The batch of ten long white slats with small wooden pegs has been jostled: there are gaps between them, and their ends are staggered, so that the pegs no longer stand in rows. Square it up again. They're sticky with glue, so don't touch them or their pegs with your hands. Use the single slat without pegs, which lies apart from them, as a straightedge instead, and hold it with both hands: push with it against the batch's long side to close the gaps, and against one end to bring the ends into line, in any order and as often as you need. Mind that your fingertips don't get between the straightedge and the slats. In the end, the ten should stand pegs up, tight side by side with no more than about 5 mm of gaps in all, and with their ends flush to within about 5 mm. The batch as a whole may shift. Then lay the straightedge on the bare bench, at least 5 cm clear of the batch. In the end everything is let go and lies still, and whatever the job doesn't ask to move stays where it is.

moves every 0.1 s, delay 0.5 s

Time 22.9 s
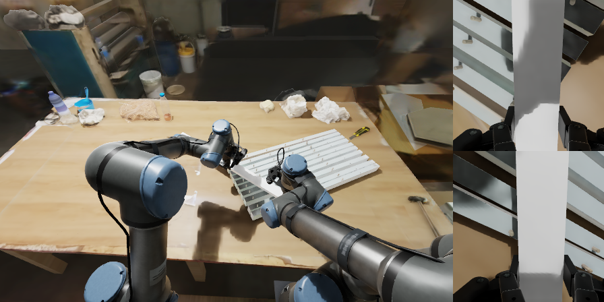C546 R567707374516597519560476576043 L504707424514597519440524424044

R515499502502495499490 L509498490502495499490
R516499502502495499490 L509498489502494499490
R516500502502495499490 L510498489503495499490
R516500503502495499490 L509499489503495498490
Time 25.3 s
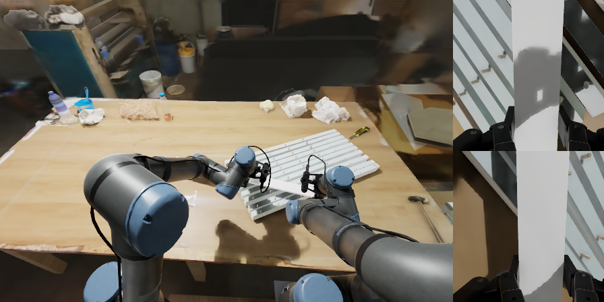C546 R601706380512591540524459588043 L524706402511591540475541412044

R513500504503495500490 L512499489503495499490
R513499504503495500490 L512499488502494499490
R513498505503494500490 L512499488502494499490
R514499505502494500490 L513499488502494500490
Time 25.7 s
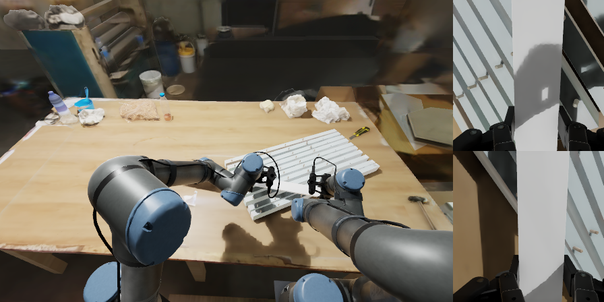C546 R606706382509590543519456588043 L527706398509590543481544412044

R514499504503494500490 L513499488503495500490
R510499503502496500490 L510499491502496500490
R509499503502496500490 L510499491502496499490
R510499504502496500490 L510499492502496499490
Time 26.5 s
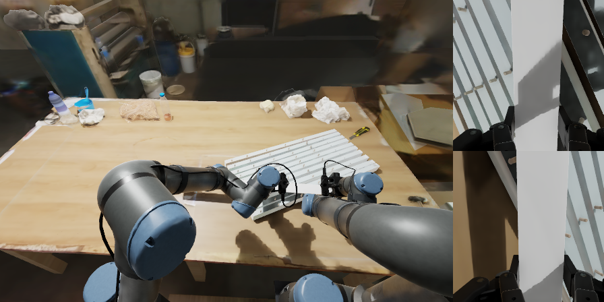C546 R616705384504587549507451587043 L535706391503587549493549413044

R512499505502494500490 L513499489502495499490
R510499504503495500490 L511500490502495500490
R509499503502496501490 L511499490502495500490
R510499504502496501490 L512499490502495500490
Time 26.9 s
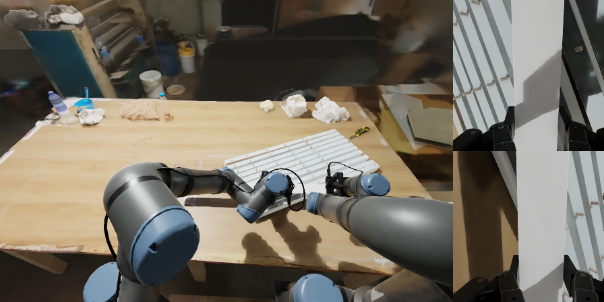C546 R620705386501585552502448585043 L539706387501585552498552415044

R511499504502495501490 L513499489503495500490
R510500504503495500490 L513500489503495500490
R510499504503494500490 L513499489503495500490
R511499504503494500490 L513499489502495500490
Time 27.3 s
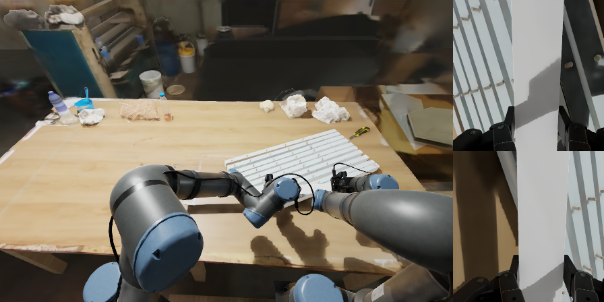C546 R624705387498584554496446584043 L544706384497584554503554416044

R511499504502494501490 L514498489502495500490
R509500503502496501490 L512499490502496500490
R509499504502496501490 L512499490502496500490
R509500503502496500490 L512500490502496500490
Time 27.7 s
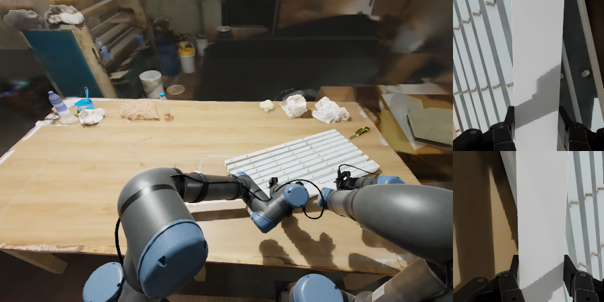C546 R628705388494582556492443582043 L548706380493582557508557418044

R510499504502495500490 L514500489502495500490
R509499504502495501490 L513500489503495500490
R509499504502495501490 L514499489503495500490
R509500503503495501490 L513499489502495500490
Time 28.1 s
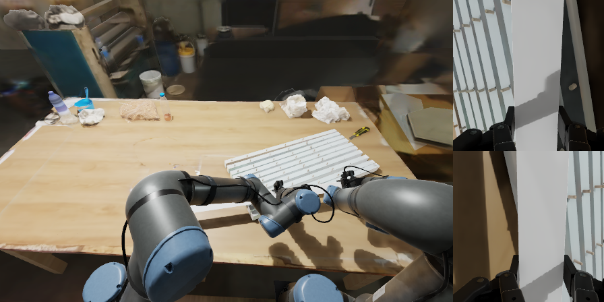C546 R632705390490581558487441580043 L552705376490581558513559420043

R509500503503495501490 L514500490502495500490
R508499503502495501490 L512499491502496500490
R508502504502496501490 L512502492502496500490
R508506503501496501490 L512505492502496501490
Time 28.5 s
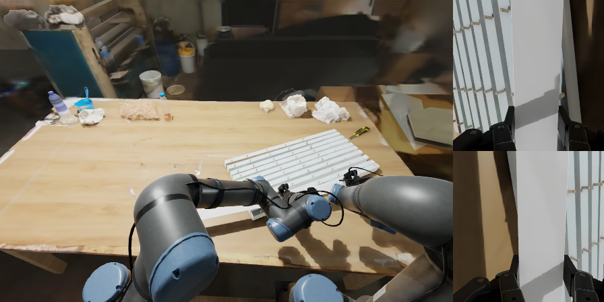C546 R635705391487579560482439577043 L557705373486579560517561423043

R509508504502496501490 L513508492502496501490
R508507504502495501490 L513508492502496500490
R507508504502496501490 L512508492502496500490
R508507504502496501490 L512508492502496500490
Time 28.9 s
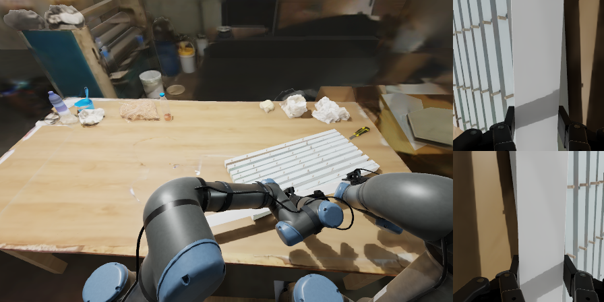C546 R639705392482577561478436574043 L561705370482577561522563426043

R508507503502496501490 L512507493502496501490
R505505502501497500490 L509505495
R503507502 L505507498
R501509502 L501508501
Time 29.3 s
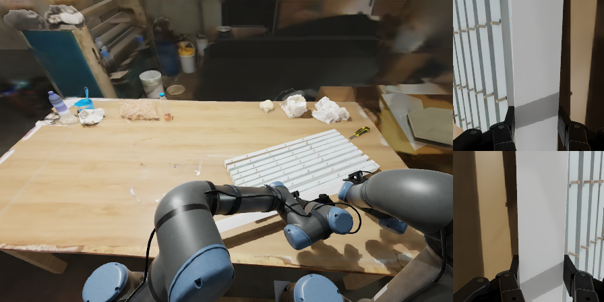C546 R642708393478575562475434571043 L566708366478576562525565429043

R501511502 L502510501
R501510502 L501510501
R501509501 L501509501
R501508501 L501508501
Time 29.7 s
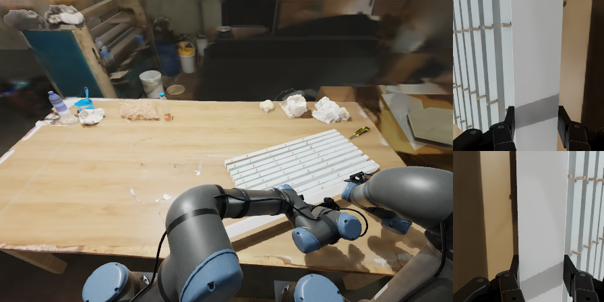C546 R644710394476575562472433569043 L569711365475574562527567431043

R501507501 L501507501
R500506501 L501507501
R500505501 L501506502
R500504501 L501505502
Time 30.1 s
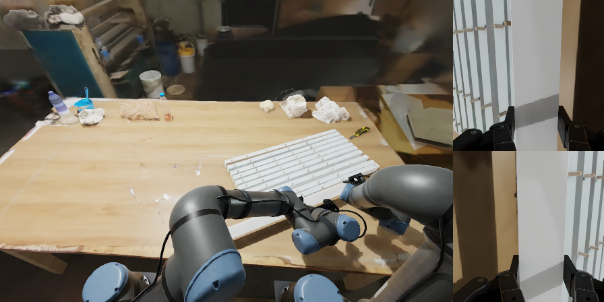C546 R645714395476575562472434569043 L570714365475574562527567431043

R500505501 L500505501
R500504501 L500504501
R500504501 L501504501
R500503501 L501504501
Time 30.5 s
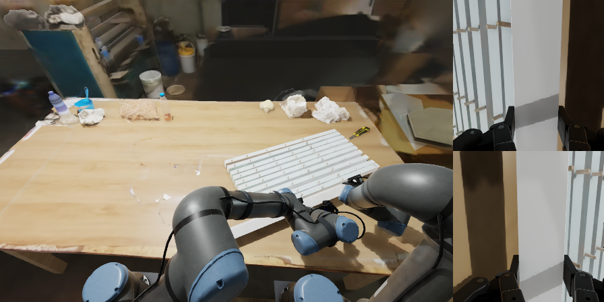C546 R645717395476575562472434569043 L570717365475574562527567431043

R500503501 L500503501
R500502501 L500502501
R500502501 L500502501
R500502501 L500503501
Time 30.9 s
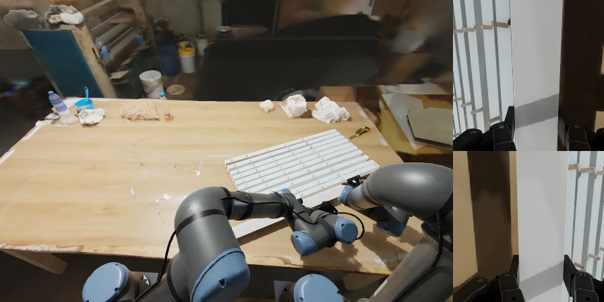C546 R645718395476575562472434569043 L570718365475574562527567431043

R500502501 L500503501
R500503501 L500503501
R500503501 L500503501
R500503501 L500503501
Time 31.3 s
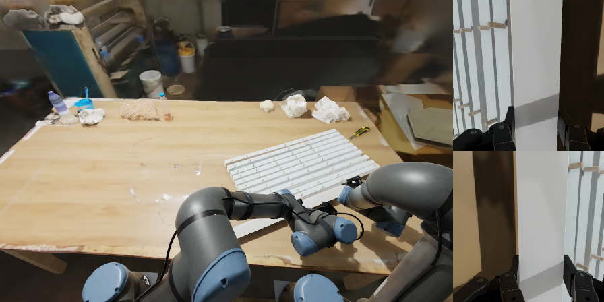C546 R645719395476575562472434569043 L571720366475574562527567431043

R500502501 L500503501
R500502501 L500503501
L500502501
hold
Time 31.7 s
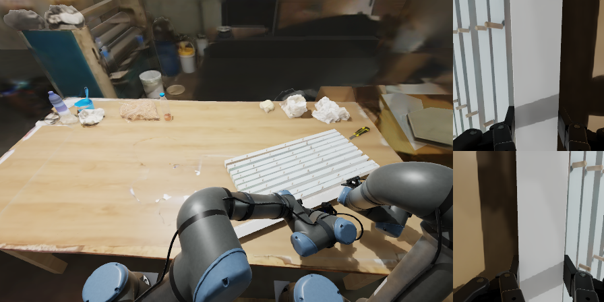C546 R645720396476575562472434569043 L571721366475574562527567431043

hold
hold
hold
R499502503 L499501503
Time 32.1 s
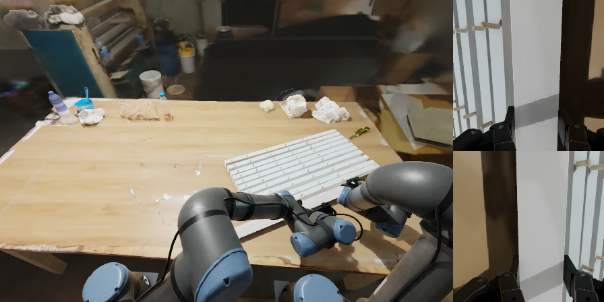C546 R645721396476575562472434569043 L571721366475574562527567431043

R498503505 L499502504
R498503506 L498502506
R498503505 L498502505
R498503504 L498502504
R499502503 L499501503
R499501503 L499500503
R499501504 L499500503
R499501504 L499500504
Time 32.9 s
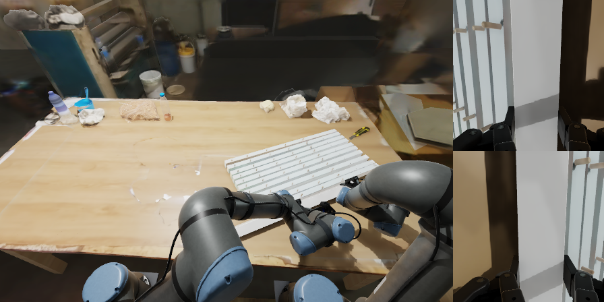C546 R645722397476575562472433569043 L570722367475574562527567431043

R499500503 L499500503
R499500503 L499500503
R499500503 L499500503
R499500503 L499500503
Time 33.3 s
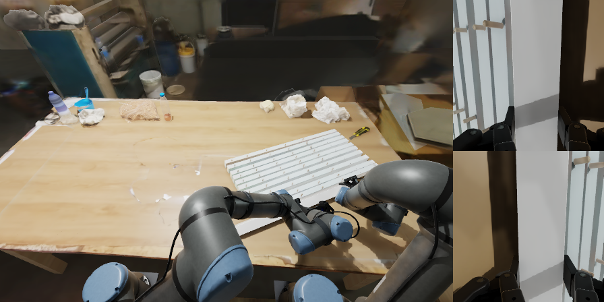C546 R644723399476575562472433569043 L570723369475574562527567431043

R499500502 L499500502
R499501502 L499500502
R498501503 L499500503
R499500503 L499500503
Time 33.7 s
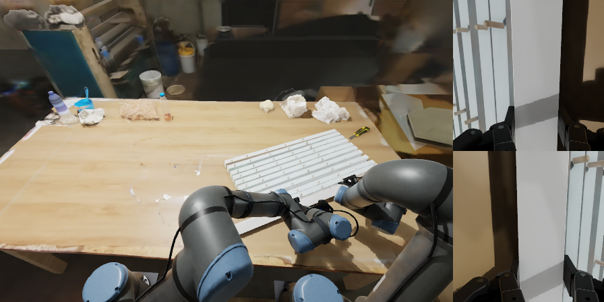C546 R644723400476575562472433569043 L569723370475574562527567431043

R499500503 L499500503
R499500503 L499500502
R498501503 L499500503
R499500502 L499500502
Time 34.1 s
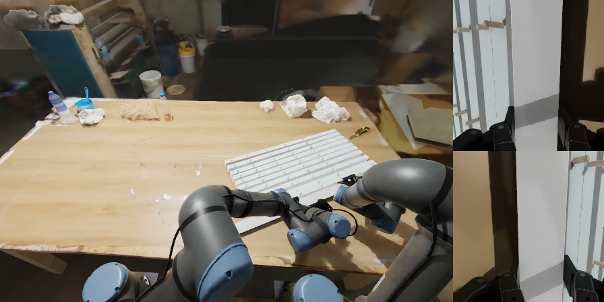C546 R644723401476575562472433569043 L569723371475574562527567431043

hold
hold
hold
hold
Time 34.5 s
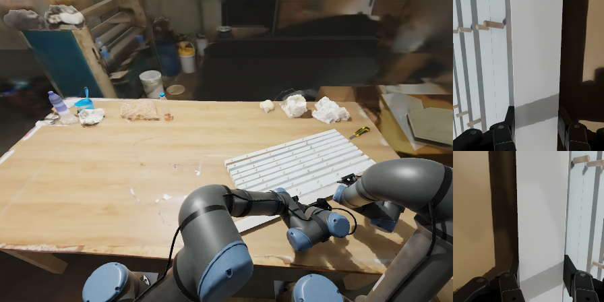C546 R643723402476575562472433569043 L569723372475574562527567431043

R497500506 L498499506
R495500512 L495499511
R494500516 L494499515
R494500515 L494499515
R494500515 L495499515
R494500516 L494499515
R494500516 L495499515
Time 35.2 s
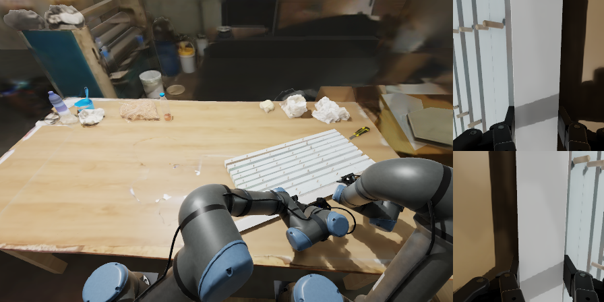C546 R643723403476575562472434569043 L568723373475574562527567431043

R494500516 L495499515
R496500512 L496499511
R495500512 L496500511
R495500513 L495500512
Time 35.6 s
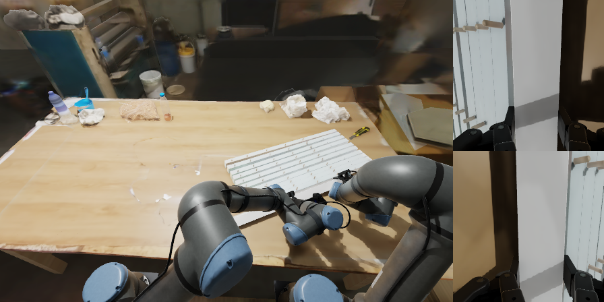C546 R640723409476575562472434569043 L566723379475574562527567431043

R494500516 L494500516
R494500516 L494500516
R494500516 L494500516
R494500516 L494500516
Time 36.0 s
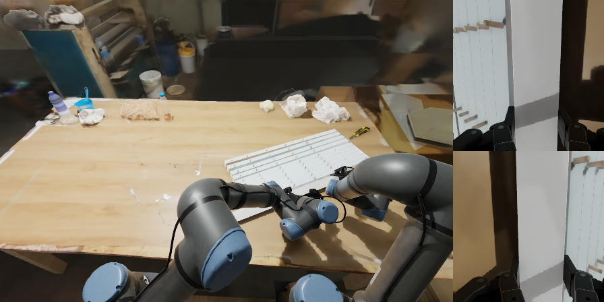C546 R638723414476575562472434569043 L564723383475574562527567431043

R494500516 L494501516
R494500516 L494501516
R495500512 L496500511
R496500510 L496500510
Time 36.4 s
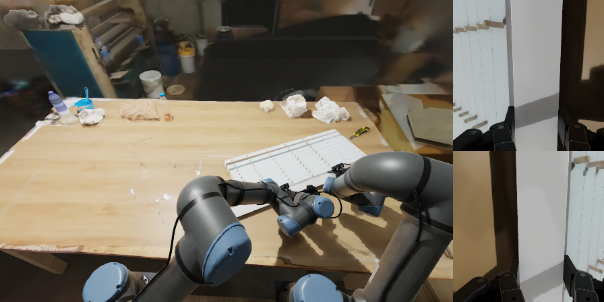C546 R636723419476575562472434569043 L562723388475574562527567431043

R496500510 L497500509
R496500510 L497500509
R500500500 L500500500
R500500500 L500500500
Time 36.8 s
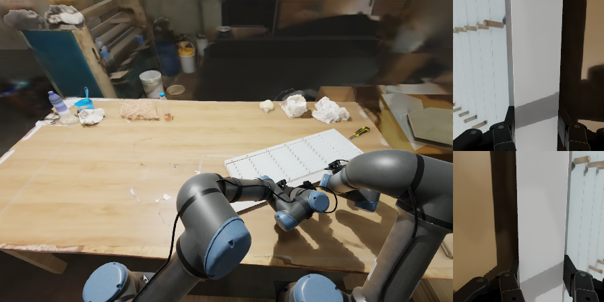C546 R634723424476575562472434570043 L560723394475574562527567431043

R503499493 L501501497
hold
hold
hold
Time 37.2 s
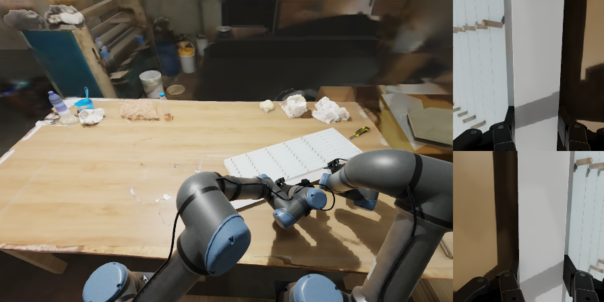C546 R633723426476575562472434569043 L559723397475574562527567431043

R500499502500500500514 L500499501500500500514
R499499505 L500499502
R498499507 L499499503
R498500506500500500496 L499499504500500500493
R499501504500500500486 L499500505500500500486
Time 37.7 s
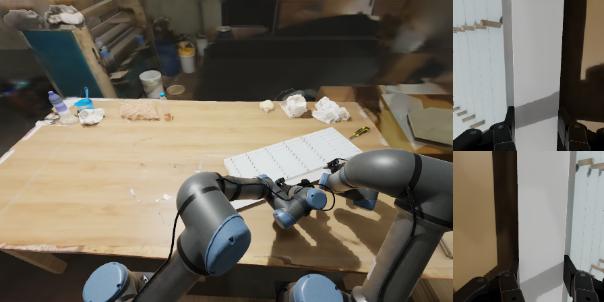C546 R634723425475575562472433569043 L559723396475574562527567431043

R499501504500500500486 L499500505500500500487
R499499505 L499500504
R499499505 L498500504
R499500504 L498500503
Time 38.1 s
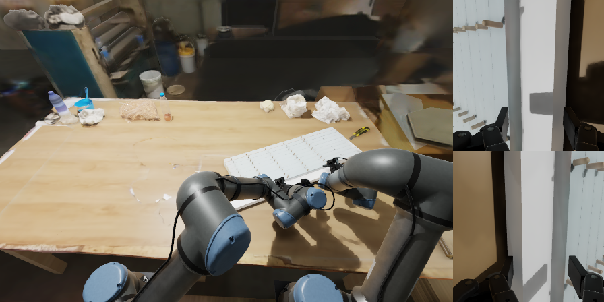C546 R633723427475575562472433569057 L559723397475574562527567431057

R499500503 L498501503
R499500502 L499501502
R500500502
R500500500 L500501500
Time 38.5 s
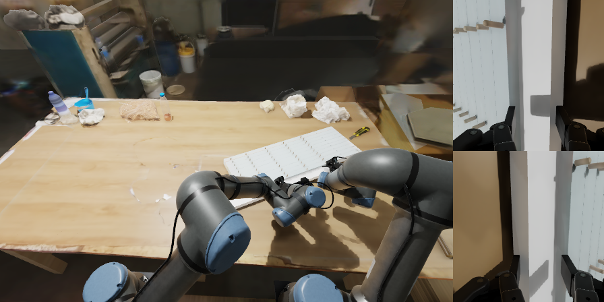C546 R633723428475575562473434569044 L558722398475574562527567431043

R501500498 L500501498
R503499493497500499500 L502500493497500499500
R505498489495500497500 L504499489494500498500
R507497486488500495500 L506498485487500496500
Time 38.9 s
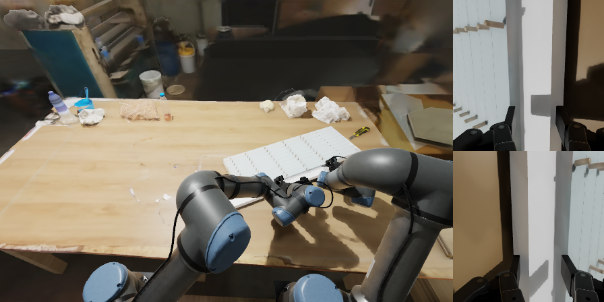C546 R632723429475575562472433569044 L558722399475574562527567431043

R506498486485500493500 L506497485484500494500
R505498490486500494500 L504497490486500494500
R505499491488500495500 L504498490488500495500
R505499491489501496500 L504499491489500496500
R505499490488500495500 L505498490488500495500
R504499492491500496500 L504498493491500496500
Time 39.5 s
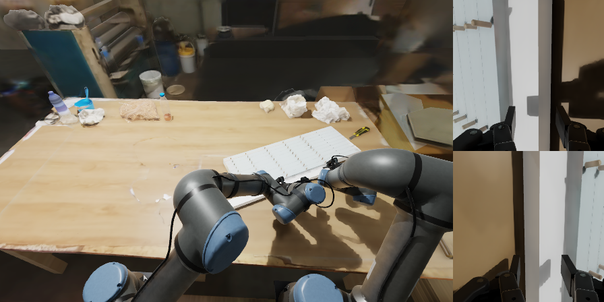C546 R634723424479583552469444577044 L559723395478583552530556423043

R504499494492500496500 L503498493491500496500
R503500494492500496500 L503499493492500497500
R504500493491500496500 L503499493491500496500
R504500493492500497500 L503499493492501497500
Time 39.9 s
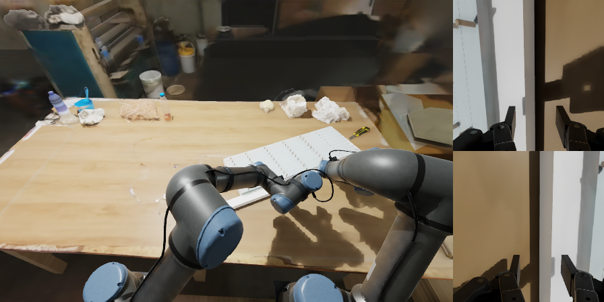C546 R635723421484591538467459585044 L561723391484591539533542415043

R504499494493501497500 L503498494492500497500
R502499497496500498500 L502498496495500498500
R502500498496500498500 L502499497495500498500
R502500497496500498500 L502500497495500498500
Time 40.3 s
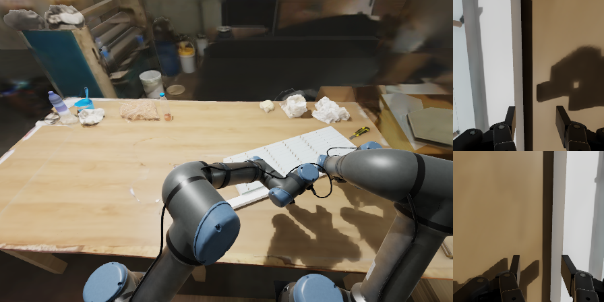C546 R636723419488595529465468588044 L562723389488595530535532412043

R503501496494500497500 L502500496494500498500
R502501496495500497500 L502500496495500498500
R503500498495500498500 L501501496496500498500
R502501497496500498500 L501500497496500498500
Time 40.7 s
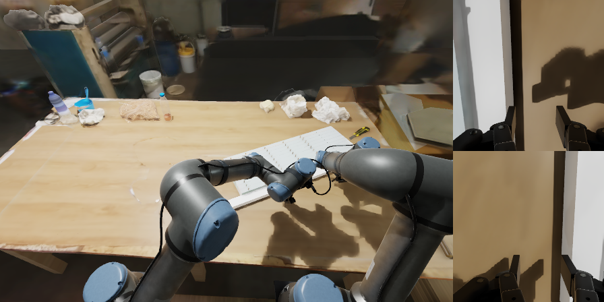C546 R637723417491597521464477590044 L562723387491597522535523410043

R503501498496500498500 L501500497496500498500
R501502497496500498500 L501500497496500498500
R502501497496501499500 L502499497496500498500
R501501498 L501499498497500499500
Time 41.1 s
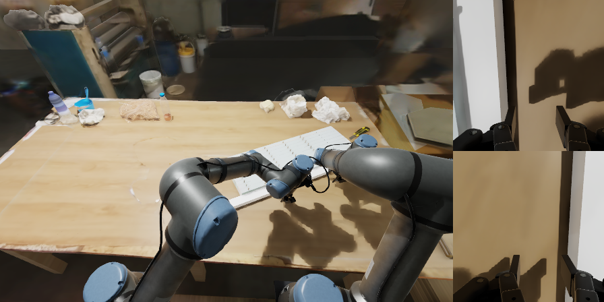C546 R637724415494599515463484592044 L563724386493599515536517408043

R502502498497500499500 L501499498497500499500
R502502498496500498500 L501500498496500499500
R502502498495500497500 L501501497495500498500
R502502498495500498500 L501501497495500498500
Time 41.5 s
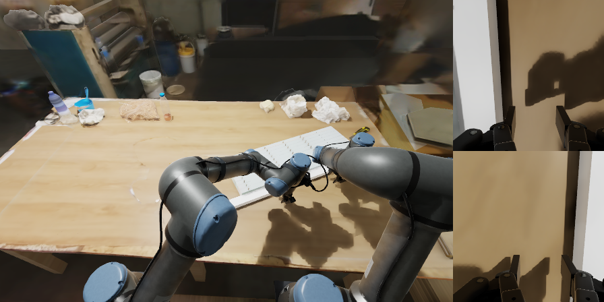C546 R638724414496599510463489592044 L563724385496599511536511408043

R502503498495500498500 L501503497495500498500
R502502498495500498500 L500502497495500499500
R501501498497500498500 L501501499497500499500
hold
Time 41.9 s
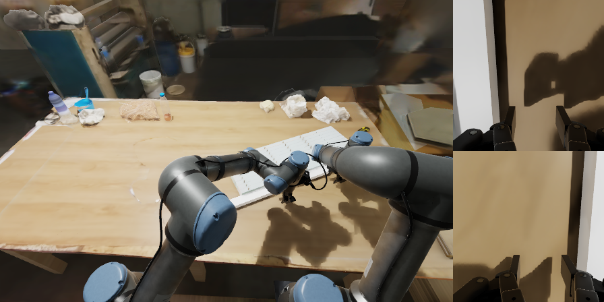C546 R638725414498600506463494593044 L564724384497600506537507407043

hold
hold
hold
R501486499500500500505 L482487493500500500505
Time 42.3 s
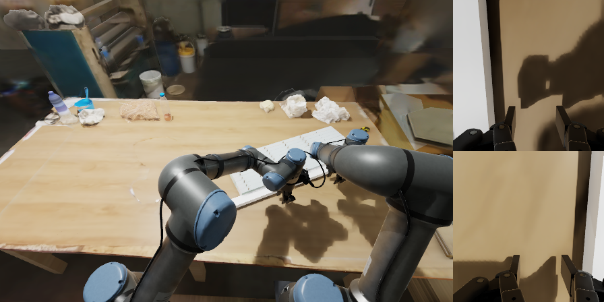C546 R639725413500600499463501593044 L564725384500600500537500407043

R502470497500500500505 L464473486500500500505
R502468497501500500527 L462473487500500500518
R502477498501500500523 L476484493500500500513
R502486499500500500522 L485495497500500500512
R502485498500500500510 L485494496
R503484498 L485494496
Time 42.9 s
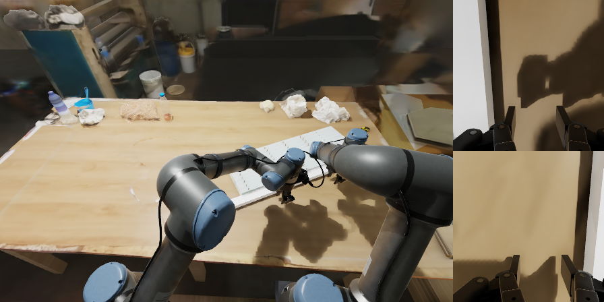C546 R639723413501600499463501593046 L561723382500600500537500407046

R503484498 L485494496
R503486498 L484494497
R502485499 L484494497
R502486499500500500517 L484495497500500499511
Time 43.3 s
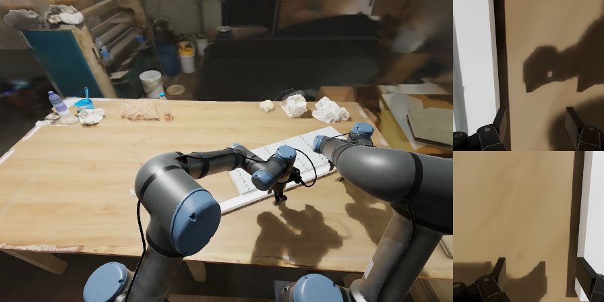C546 R639715412501600499463501593071 L551718379499600499537500407061

R503486499500500500517 L484497497500500499511
R504486498500500500517 L484497498500500500510
R504486498500500500505 L484497498
R503486498 L484497498
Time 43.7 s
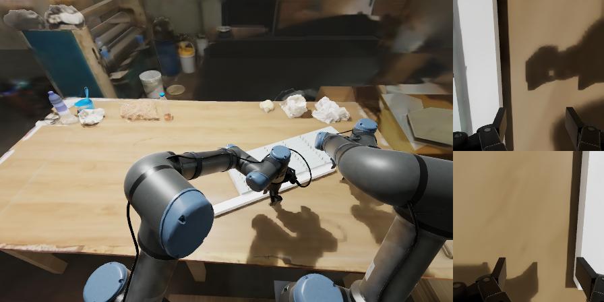C546 R640710411501600499463501593071 L545716378499600499537500407061

R503487499 L483498498
R503486498 L484497498
R503487498 L484497498
R503488498 L484498499
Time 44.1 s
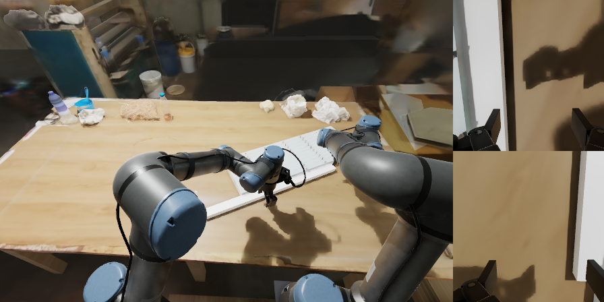C546 R641705410501600499463501593088 L539715377500600499537499407072

R503489499 L483499501
R503490499 L483499501
R503490499 L483499501
R503490499 L484499500
